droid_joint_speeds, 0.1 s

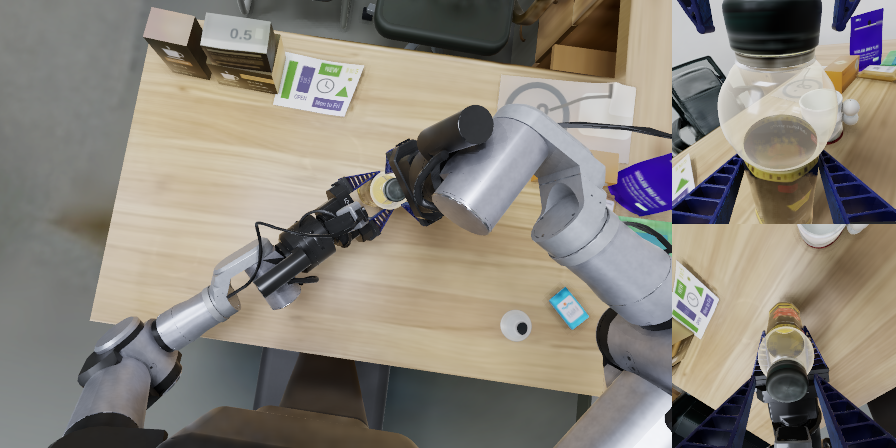R joints -93 -56 64 -94 -95 81 23, 427 -86 260, 15 15 -98, -78 -59 -21, 61. L joints -21 24 -42 -102 3 15 80, 445 -76 155, 69 -71 -16, -72 -66 -21, 67. Camera 282 1 908, 10 1 -99, 15 -99 0

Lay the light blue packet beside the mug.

[-0.21, -0.29, -0.20, -0.10, -0.30, 0.31, -0.06, 0.40, 0.00, -0.01, 0.01, -0.01, 0.00, -0.01, 0.00, 0.74]
